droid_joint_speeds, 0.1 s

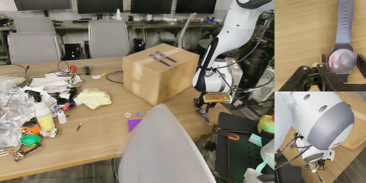R joints -47 46 -1 -133 19 183 -4, 282 -368 28, 3 -5 -100, 87 49 1, 48. Camera 309 544 700, 35 -76 -55, -90 -43 3

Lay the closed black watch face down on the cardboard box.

[0.36, -0.68, -0.33, -0.23, -0.10, -0.49, -0.04, 0.90]
